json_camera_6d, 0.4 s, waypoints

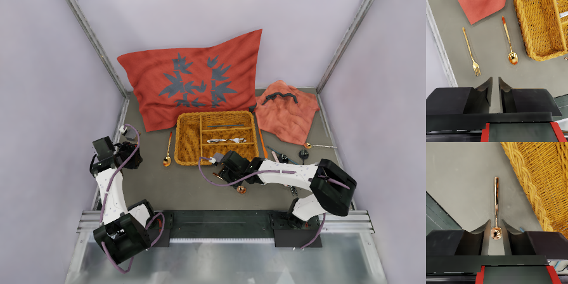R 82 173 955, -38 22 90, 54 -74 41, 26. L -323 71 927, 22 -24 95, 96 20 -17, 15. Camera 963, -4 -50 -86
{"right": {"position": [0.082, 0.173, 0.955], "rotation": [-0.752, -0.639, -0.158, 0.539, -0.736, 0.409], "gripper": 0.026}, "left": {"position": [-0.323, 0.071, 0.927], "rotation": [0.153, -0.950, -0.273, 0.963, 0.205, -0.173], "gripper": 0.015}}

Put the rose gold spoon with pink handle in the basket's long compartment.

{"right": {"position": [0.081, 0.186, 0.980], "rotation": [-0.753, -0.641, -0.152, 0.543, -0.734, 0.408], "gripper": 0.026}, "left": {"position": [-0.323, 0.071, 0.927], "rotation": [0.153, -0.950, -0.274, 0.963, 0.205, -0.172], "gripper": 0.015}}
